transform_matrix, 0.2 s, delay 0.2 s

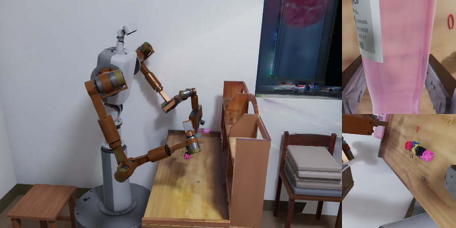R 389 -196 224, 0 88 -47, 28 -45 -85, 63. L 416 154 119, 9 18 -98, -22 -95 -20, 34. Camera 429 -1715 914, -9 93 -34, 100 10 0
right matrix: 0.961 0.278 0.003 0.389 0.128 -0.451 0.884 -0.196 0.247 -0.848 -0.468 0.224; gripper: 0.063
left matrix: 0.970 -0.225 0.093 0.416 -0.239 -0.954 0.179 0.154 0.048 -0.196 -0.979 0.119; gripper: 0.034

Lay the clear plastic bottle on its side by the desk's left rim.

right gripper: 0.062
left matrix: 0.984 0.166 -0.063 0.424 0.178 -0.922 0.344 0.226 -0.001 -0.350 -0.937 0.096; gripper: 0.023
